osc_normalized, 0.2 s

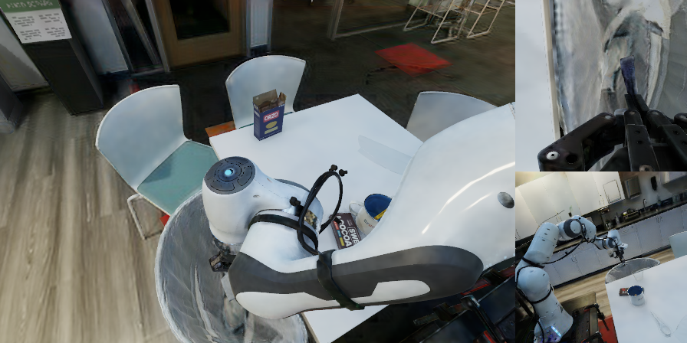R 504 497 64, 0 -2 -100, -1 100 -2, 5. Camera 294 569 662, 58 -30 -76, -44 -90 2

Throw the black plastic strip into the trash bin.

[-0.002, 0.001, 0.000, 0.000, 0.000, 0.000, 1.00]
